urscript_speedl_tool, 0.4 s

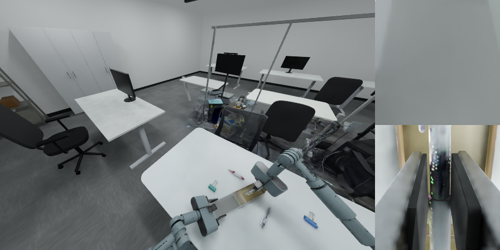R 428 708 267, 0 100 0, -36 -1 93, 11. L 190 772 184, 78 55 29, 35 0 -94, 75. Base. Camera 797, 0 62 79, 100 0 0

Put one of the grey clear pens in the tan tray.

speedl(in_tool([-0.001, -0.004, 0.023, 0.00, 0.00, 0.00]), a=5) # right
rq_move(240) # right
speedl(in_tool([0.000, 0.000, 0.000, 0.00, 0.00, 0.00]), a=5) # left
rq_move(158) # left
set_base([0.000, 0.000, 0.000])
